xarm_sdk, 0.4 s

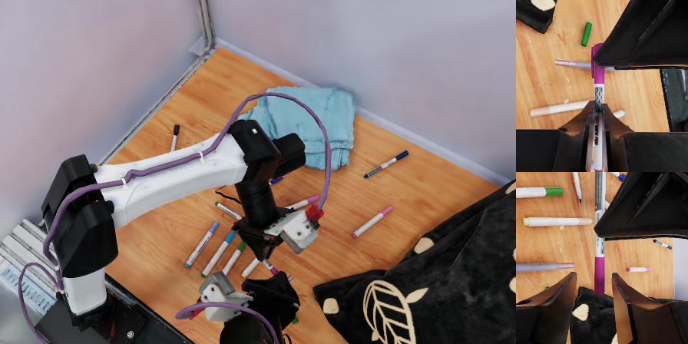R 226 24 137, 64 52 -56, 73 -18 67, 36. L 259 65 137, -43 -62 -66, -90 24 35, 9. Camera 148 2 772, 36 24 -90, 54 -84 -1
right.set_servo_cartesian([226.1, 24.3, 137.3, 130.1, -29.6, 106.8])
right.set_gripper_position(348)
left.set_servo_cartesian([259.0, 64.8, 137.5, 151.9, -41.5, -85.6])
left.set_gripper_position(88)

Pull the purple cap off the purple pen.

right.set_servo_cartesian([235.0, 18.5, 131.7, 129.3, -31.3, 107.7])
right.set_gripper_position(346)
left.set_servo_cartesian([258.9, 64.8, 137.4, 151.8, -41.5, -85.6])
left.set_gripper_position(0)
